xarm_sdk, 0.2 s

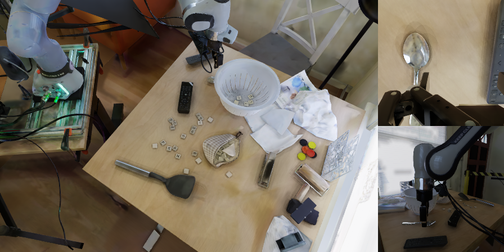R 674 65 68, 0 0 -100, -30 96 1, 87. Camera 507 -764 1034, 3 45 -89, 100 -7 -1
arm.set_servo_cartesian([673.6, 65.2, 67.7, 179.7, -0.1, -162.8])
arm.set_gripper_position(843)

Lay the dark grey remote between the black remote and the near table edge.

arm.set_servo_cartesian([661.7, 79.3, 68.9, 179.8, -0.2, -162.7])
arm.set_gripper_position(850)
